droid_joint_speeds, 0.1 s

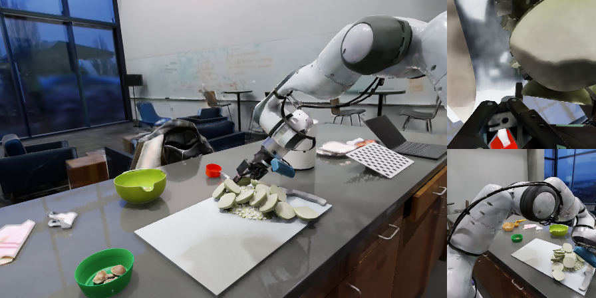R joints -28 38 9 -98 60 143 -65, 731 -170 39, 54 42 -73, -6 88 46, 64. Camera 51 507 429, 73 -64 -26, -67 -74 -4

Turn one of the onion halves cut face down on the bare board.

[0.00, -0.03, -0.03, 0.02, -0.05, -0.06, 0.07, 0.46]
